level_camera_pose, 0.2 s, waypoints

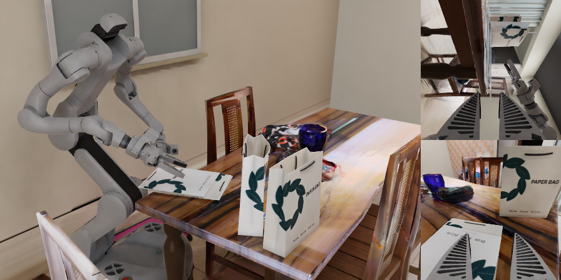R -112 725 1637, 88 47 -4, -4 0 -100, 90. L -229 827 1937, 16 0 -99, 0 -100 0, 40. Camera 845, 0 34 94, 100 0 0
R472681659588547496496500400090 L443707734516500401500400500040

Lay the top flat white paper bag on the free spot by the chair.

L443707733516500401500400500039
